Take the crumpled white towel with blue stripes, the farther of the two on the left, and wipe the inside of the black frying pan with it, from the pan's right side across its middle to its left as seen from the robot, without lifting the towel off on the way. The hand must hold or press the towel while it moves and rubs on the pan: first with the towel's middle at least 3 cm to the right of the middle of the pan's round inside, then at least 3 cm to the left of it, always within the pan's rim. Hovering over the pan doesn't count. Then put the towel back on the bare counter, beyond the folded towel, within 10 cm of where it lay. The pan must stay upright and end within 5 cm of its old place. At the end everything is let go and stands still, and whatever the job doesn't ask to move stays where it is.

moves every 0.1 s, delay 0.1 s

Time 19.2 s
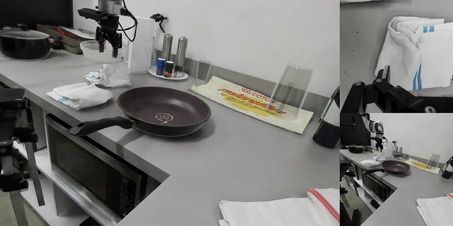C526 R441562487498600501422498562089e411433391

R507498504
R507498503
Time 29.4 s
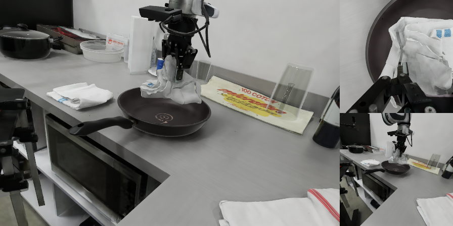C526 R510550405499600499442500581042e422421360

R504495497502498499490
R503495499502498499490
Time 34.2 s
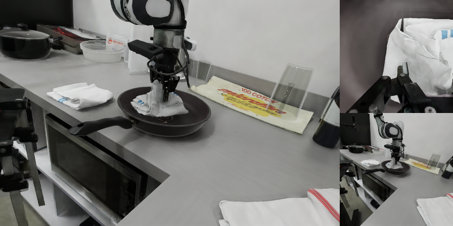C526 R503574420501600501439500579042e430431369

R499509514
R499509513
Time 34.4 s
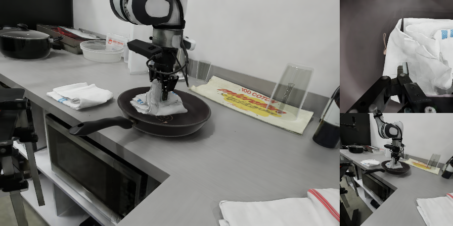C526 R502574421501600501439500579042e429432370

R499509513
R498508513
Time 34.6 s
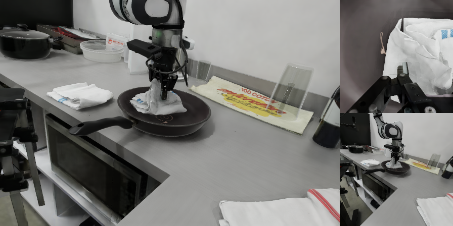C526 R501574423501600501439500579042e429432371

R499508511
R500508509
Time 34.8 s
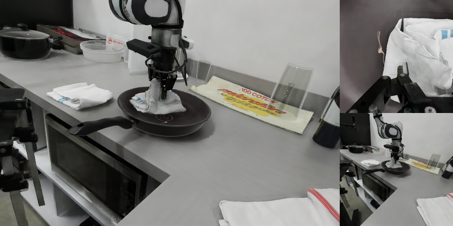C526 R501574424501600501439500579042e429432371

R501508507
R501509506
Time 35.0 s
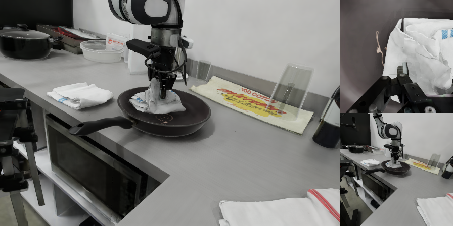C526 R501574424501600501439500579042e429432371

R501508506
R501508505
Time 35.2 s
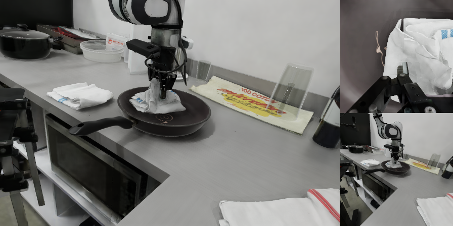C526 R501574425501600501439500580042e429432371

R500507504
R500506503
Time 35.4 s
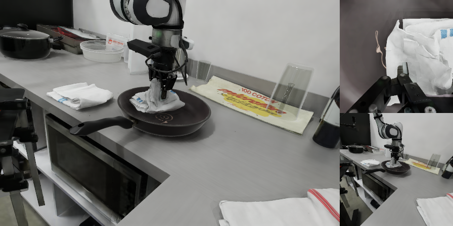C526 R501574425501600500440500580042e430433372

R499506502
R498505500
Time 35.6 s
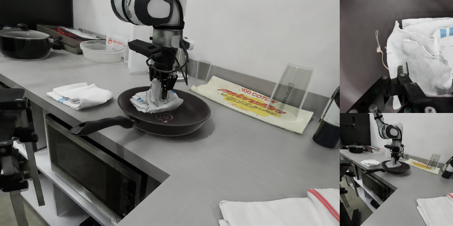C526 R502575426501600500440500580042e430433372

R498505500
R497505499
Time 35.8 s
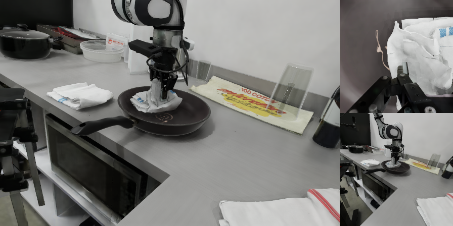C526 R502575426501600500440500580042e430434373

R497505499
R497505499
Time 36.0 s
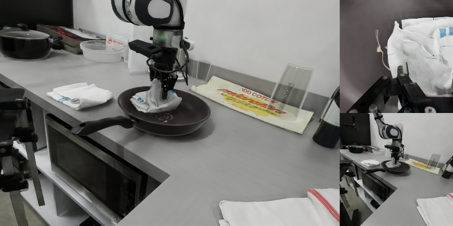C526 R502575426501600500440500580042e430434373

R497505499
R497505499
R497505499
R497504499
R497494499
R497483499
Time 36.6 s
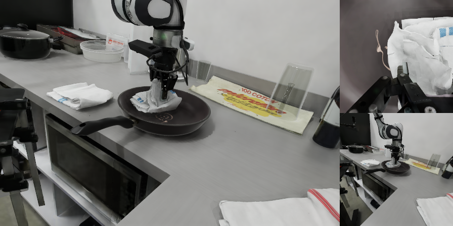C526 R502575426501600500440500580042e430434373

R497462499
R498440499
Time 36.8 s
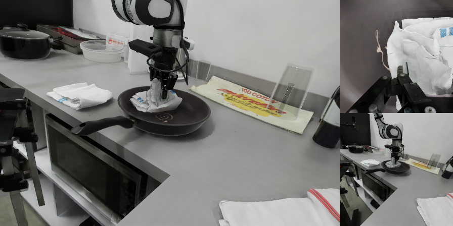C526 R501574426500600499440500580042e429433373

R495421503
R492409505
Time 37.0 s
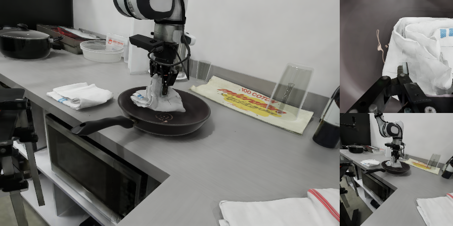C526 R502569427500600499440501580042e427431372

R490428502
R481446507502499500490
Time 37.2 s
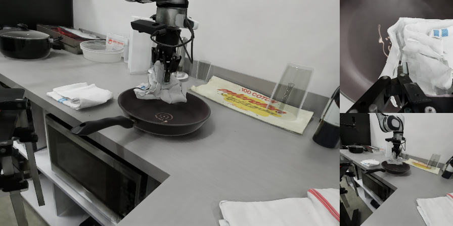C526 R502558429500600499439501580042e423427370

R473463513501497501490
R465472519501497501490
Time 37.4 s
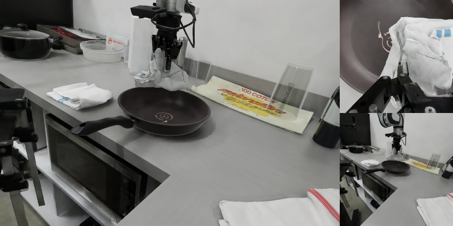C526 R501551430501600499439502579042e420424368

R470479513
R469483514501497501490
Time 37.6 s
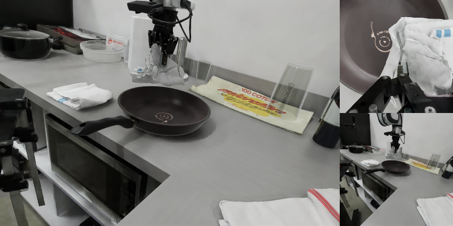C526 R496548436500600499437501578042e418422369

R468485515501497501490
R464487518501496500490
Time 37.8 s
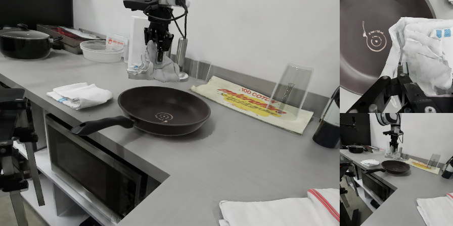C526 R493547440500600499436501577042e417422370

R470487512
R469487514501497500490
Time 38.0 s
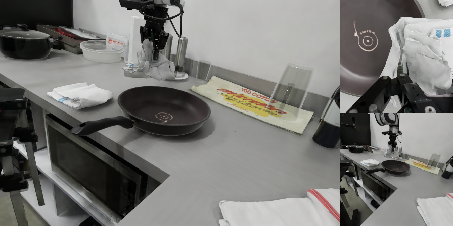C526 R488547444499600499434500575042e416422371

R469487515500497499490
R466487518500496499490
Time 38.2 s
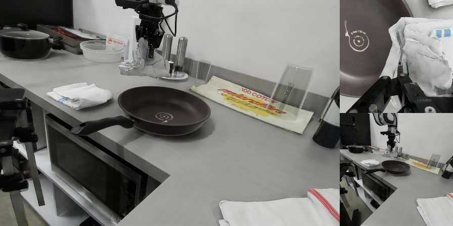C526 R484547448499600500433500574042e415422372

R473487512500497499490
R472488513500497499490
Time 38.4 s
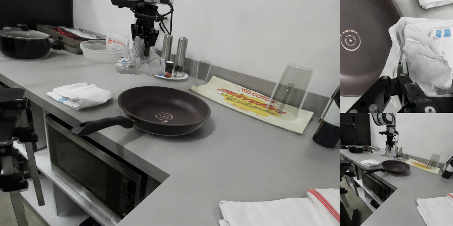C526 R479547453499600500432500573042e414422373

R472488515500496499490
R469488519500496499490
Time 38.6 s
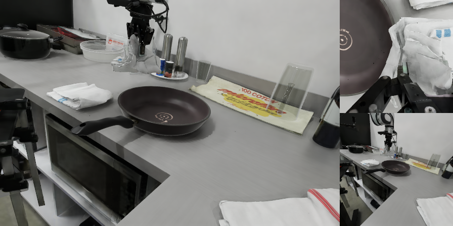C526 R475547456499600500430500572042e413422375

R476488514500497500490
R476489516500497500490
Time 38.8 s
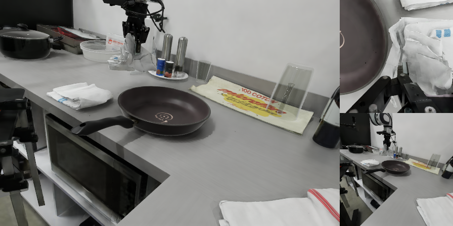C526 R470546460499600500429500570042e411422376

R476489519500496500490
R474489524500496499490
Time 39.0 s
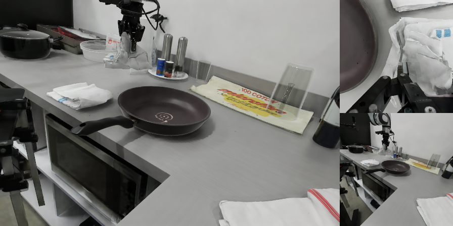C526 R466546463499600500428500569042e410422377

R480490519500497499490
R479493521500497499490
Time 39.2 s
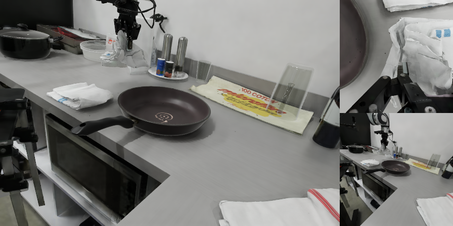C526 R461546467499600500426500567042e409422378

R479495523500496500490
R476496527500496500490
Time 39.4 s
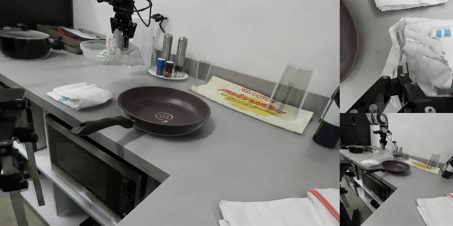C526 R457546471500600500425500566042e408422379

R483496521500497500490
R483503521500497500490
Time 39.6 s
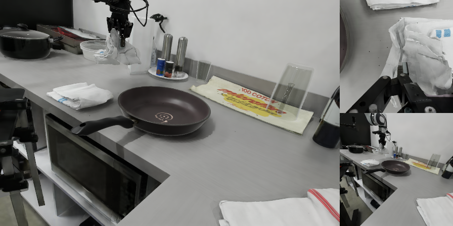C526 R453546475499600500424500565042e408423381

R484510521500497500490
R482516524500496500490
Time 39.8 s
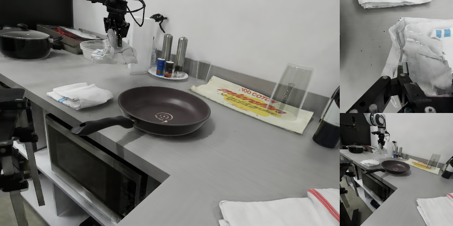C526 R450548479499600500423500563042e408425383

R485525522500497499490
R489532519
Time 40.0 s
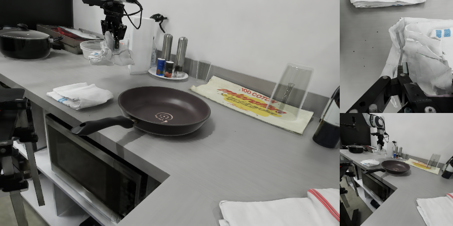C526 R446551482499600499421500562042e408427386

R494534516502498499490
R501535511
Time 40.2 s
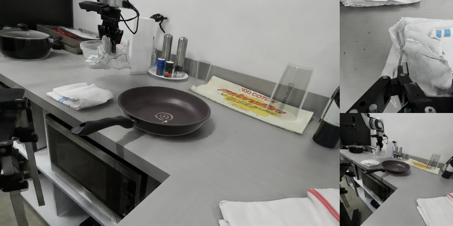C526 R442557484499600498421501561042e408430390

R506531507
R509522505
